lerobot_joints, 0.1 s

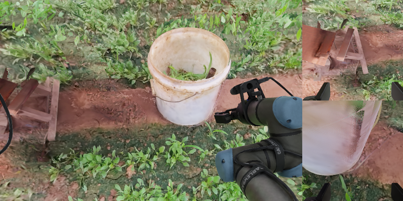R joints -75 -88 -130 -23 97 -9, 520 -294 185, 46 24 -85, 43 -90 -2, 87. L joints -47 -54 -110 -86 72 41, 374 382 422, 47 -2 -88, -2 -100 2, 88. Camera 76 -52 1014, 50 2 -87, 5 -100 0
{"right_j1.pos": -74.8, "right_j2.pos": -87.5, "right_j3.pos": -130.2, "right_j4.pos": -23.0, "right_j5.pos": 96.9, "right_j6.pos": -8.6, "right_grip.pos": 99, "left_j1.pos": -46.9, "left_j2.pos": -54.2, "left_j3.pos": -110.1, "left_j4.pos": -86.1, "left_j5.pos": 71.8, "left_j6.pos": 40.7, "left_grip.pos": 100}

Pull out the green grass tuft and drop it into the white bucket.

{"right_j1.pos": -75.1, "right_j2.pos": -96.0, "right_j3.pos": -135.4, "right_j4.pos": -9.1, "right_j5.pos": 99.9, "right_j6.pos": -14.4, "right_grip.pos": 99, "left_j1.pos": -46.9, "left_j2.pos": -54.2, "left_j3.pos": -110.1, "left_j4.pos": -86.1, "left_j5.pos": 71.8, "left_j6.pos": 40.7, "left_grip.pos": 100}
